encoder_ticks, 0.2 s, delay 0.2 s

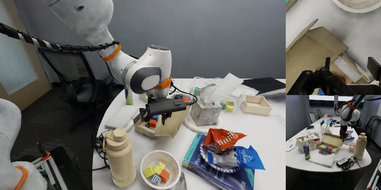R joints -21 4 16 -143 2 149 -66, 471 -37 136, 1 3 -100, -86 52 1, 66. Camera 113 -340 587, 58 62 -53, 72 -70 -3
1806,2096,2232,416,2068,3746,1296,66

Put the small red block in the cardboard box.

1756,2027,2198,340,2153,3740,974,66
